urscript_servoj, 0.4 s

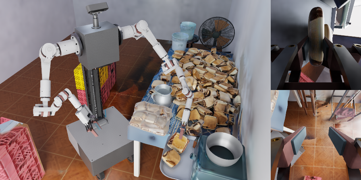R joints 125 -69 -90 -102 42 110 -24, 561 -303 272, 38 32 -87, 64 -77 0, 50. L joints -129 -71 141 -58 -86 34 -33, 808 189 135, 45 -68 -58, 32 -48 82, 25. Torso joints 630. Base. Head 0 52. Camera 1572 -737 1324, -67 48 -56, 58 81 0
servoj([2.1819, -1.2069, -1.5686, -1.7888, 0.7384, 1.9204, -0.4158]) # right
rq_move(92) # right
servoj([-2.2439, -1.2359, 2.4534, -1.0073, -1.5045, 0.6007, -0.5743]) # left
rq_move(173) # left
set_torso([0.630])
set_base([0.000, 0.000, 0.0000])
set_head([-0.0002, 0.9088])

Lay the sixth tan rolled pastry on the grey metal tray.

rq_move(90) # right
servoj([-2.2431, -1.2407, 2.4465, -0.9975, -1.5073, 0.5984, -0.5643]) # left
rq_move(185) # left
set_base([0.000, 0.000, 0.0002])
set_head([-0.0001, 0.9061])
